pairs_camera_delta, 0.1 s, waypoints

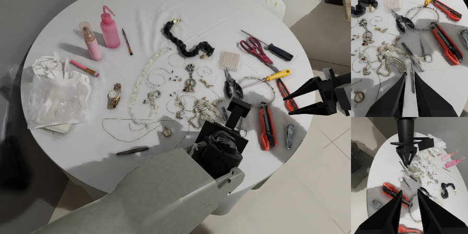R 272 -28 476, -81 33 48, -39 -92 -4, 34. L 123 45 539, 25 -15 96, 89 44 -16, 20. Camera 526, 4 -49 -87

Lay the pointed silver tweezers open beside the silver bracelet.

R: position x=+0 y=+0 z=+0 rotation rx=-0.4 ry=-0.1 rz=-0.2 grip=+1 | L: position x=+0 y=+2 z=+1 rotation rx=-0.6 ry=+0.1 rz=-0.3 grip=+1
